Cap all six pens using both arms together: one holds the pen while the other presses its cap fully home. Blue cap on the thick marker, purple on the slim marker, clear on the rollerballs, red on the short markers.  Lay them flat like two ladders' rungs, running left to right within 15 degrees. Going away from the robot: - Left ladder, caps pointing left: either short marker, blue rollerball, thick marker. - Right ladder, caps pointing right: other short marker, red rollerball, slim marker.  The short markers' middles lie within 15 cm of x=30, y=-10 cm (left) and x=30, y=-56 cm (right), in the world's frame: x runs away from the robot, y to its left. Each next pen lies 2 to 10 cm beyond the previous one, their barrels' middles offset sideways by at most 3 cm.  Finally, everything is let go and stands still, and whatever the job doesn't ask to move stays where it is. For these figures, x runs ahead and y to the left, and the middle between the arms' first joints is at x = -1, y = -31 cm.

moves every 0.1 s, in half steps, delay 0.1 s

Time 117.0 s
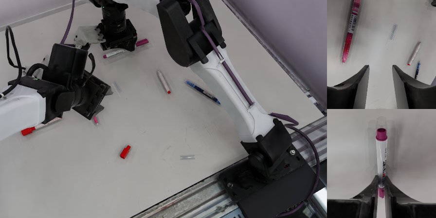C560 R471677406493600503453494588009 L460663355507580560553446566039

R508512527512504495492
R508512527512504495492
R508512527510504494492
R509510523510504494492
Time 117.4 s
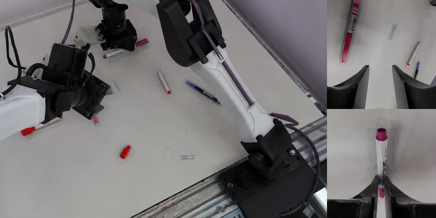C560 R471677408493600505453492588009 L460663355507580560553446565039

R507510517507504495492
R501504512
R497500505
R497498501
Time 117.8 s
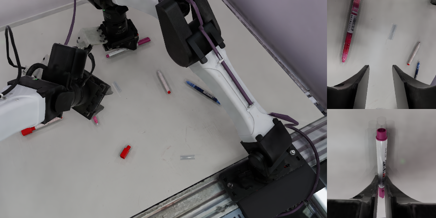C560 R472678410496600508453491588009 L460663355507580560553446565039

R496496500
R496498498
R497498496
R497498496
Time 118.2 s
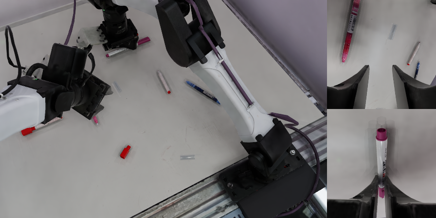C560 R472678410496600509454490588009 L460663355507580560553446565039

R498498499
R498496499
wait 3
R500498500500500500520
R501498498498500499520
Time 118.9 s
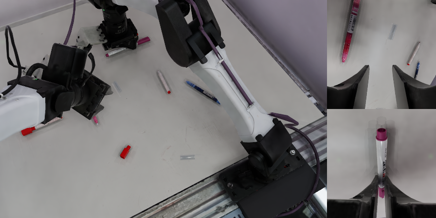C560 R472678410495599509454490588010 L460663355507580560553446565039

R501500498498500499518
hold
R503506495
R505508494
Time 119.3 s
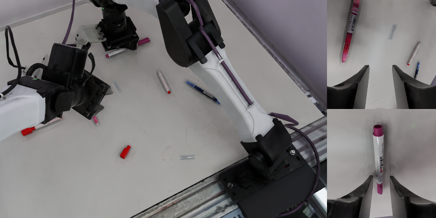C560 R472677411495599509454489588028 L460663355507580560553446565039

R505506496
R502474496
R502444496
R501422498
